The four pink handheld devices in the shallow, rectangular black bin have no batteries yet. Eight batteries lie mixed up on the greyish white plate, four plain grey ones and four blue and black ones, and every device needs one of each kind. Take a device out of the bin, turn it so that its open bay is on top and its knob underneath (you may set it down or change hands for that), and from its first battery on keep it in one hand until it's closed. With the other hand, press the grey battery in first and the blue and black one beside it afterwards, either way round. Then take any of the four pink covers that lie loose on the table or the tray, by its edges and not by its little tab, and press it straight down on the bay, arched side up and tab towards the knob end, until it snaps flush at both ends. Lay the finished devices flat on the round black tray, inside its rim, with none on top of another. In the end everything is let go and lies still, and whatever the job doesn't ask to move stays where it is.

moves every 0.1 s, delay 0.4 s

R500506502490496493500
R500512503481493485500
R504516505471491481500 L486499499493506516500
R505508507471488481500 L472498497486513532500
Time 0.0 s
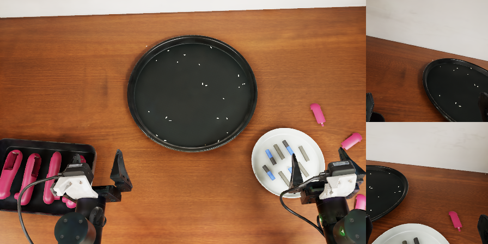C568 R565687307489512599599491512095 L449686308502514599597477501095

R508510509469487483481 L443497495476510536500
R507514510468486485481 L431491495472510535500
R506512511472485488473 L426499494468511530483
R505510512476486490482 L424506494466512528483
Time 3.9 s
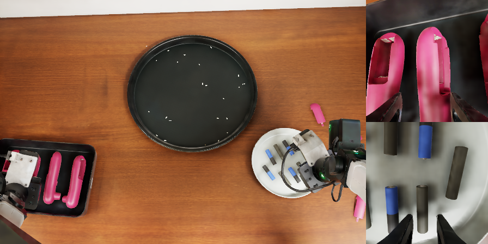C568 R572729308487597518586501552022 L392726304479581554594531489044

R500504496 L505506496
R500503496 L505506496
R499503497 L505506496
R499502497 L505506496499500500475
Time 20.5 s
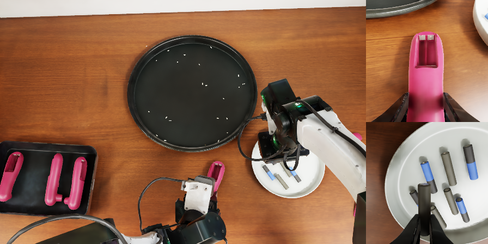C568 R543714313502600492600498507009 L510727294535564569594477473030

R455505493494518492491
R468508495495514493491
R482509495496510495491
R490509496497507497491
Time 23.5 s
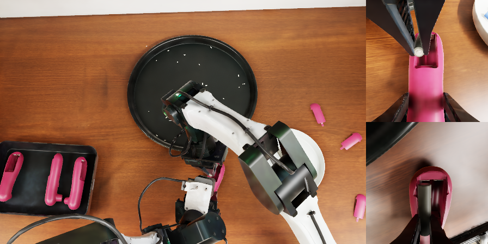C568 R511724306519590461592470476009 L510727294536564568593477472030

R502503500
R502502499
R502502499
R499492503503499502491
R497481506506499505491
R498482506506499504491
R499482507506499503491
R499484506505499502491
R499485506505499502491
R498485505504499503491
R498485505504499503491
R498485505504499503491
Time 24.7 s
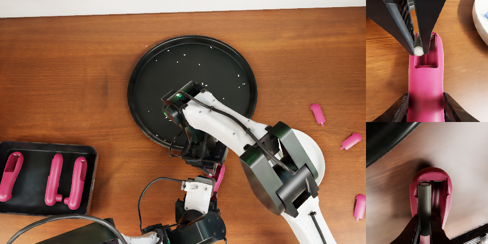C568 R511724306519591462593471476009 L510727294536564568593477472030

R498485505504500502491
R498485505504500502491
R498486505504500503491
R497488504504500503491
R499492502
hold
R502502499
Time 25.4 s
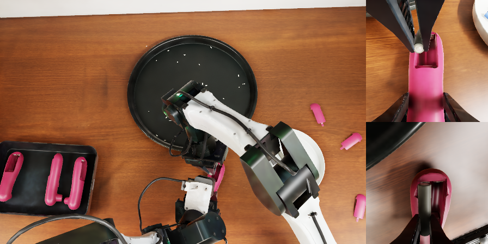C568 R511723307518592465593473476009 L510727294536564568593477473030

R502502499
R502502499
R502502499
R502502499
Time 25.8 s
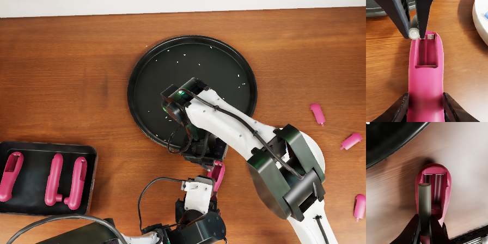C568 R510720308516593467594476475009 L510727294536564568593477472030

R501502499
R501502499
R501502499
R501503499
R501502499
R501502499
R501502499
R501502499
R501502499
R501502499
R501502499
R501502499
R501502499
R501502499
R501502499
R501505495496501498491
R502509492494502497491
R501512493494502497491
R499512496496502498491
R498508497497502499491
R498505498
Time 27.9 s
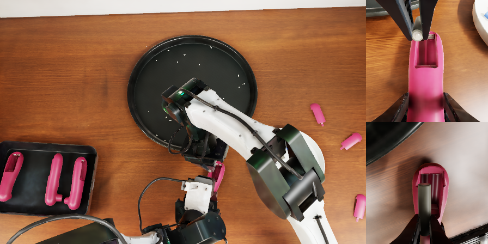C568 R511721307518592465593472476009 L510727294536564568593477472030

R497503499
R497503500
R497503500
R497503500
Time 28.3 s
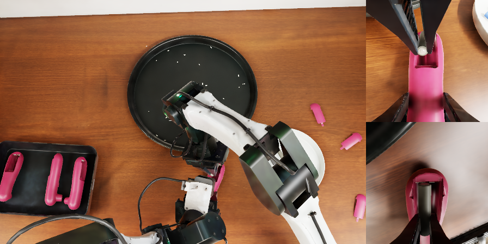C568 R512724306521590462592469477009 L510727294536564568593477472030

R497503500
R497503500
R496502500
R496501501
R496501501
R497500502
R497500502
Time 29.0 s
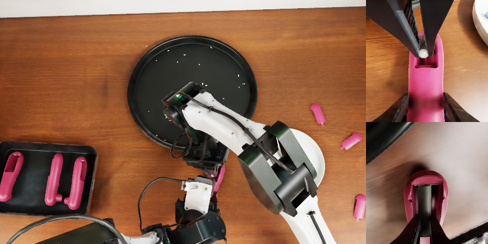C568 R512725306521590461592468477009 L510727294536564568593477472030

R497500501
R497500501
R497500501
R498500501
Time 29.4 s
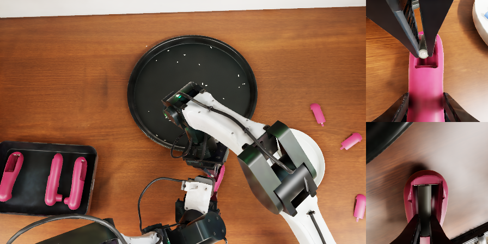C568 R512725306521589461592468477009 L510727294536564568593477472030

R497490502503500502491
R497481504505499504491
R494479508507498506491
R490478511508498509491
R491480510507498508491
R493481508507498507491
R492481508507498507491
R493481508507498507491
R493481508507498507491
R493481508507498507491
R493481508507498507491
R493481508507498507491
R493481508507498507491
R493481508507498507491
R493481508507498507491
R493481508507498507491
R493481508507498507491
R493481508507498507491
R493481508507498507491
R493481508507498507491
R493481508507498507491
R493481508507498507491
R493481508507498507491
R492474510508497508491
R491466511510496510491
R488463514512496512491
R487462514513495514491
R492469510509496509491
R500476504506496504491
R503482502504496502491
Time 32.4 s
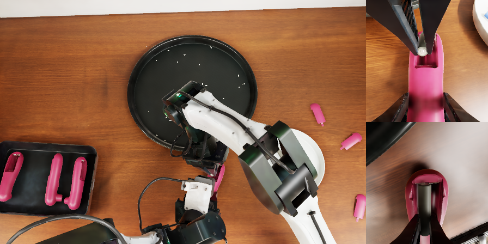C568 R510723307517592464593473475009 L510727294536564568593477473030

R504483501504496501491
R504483501504497501491
R504483502504497501491
R505483501504497501491
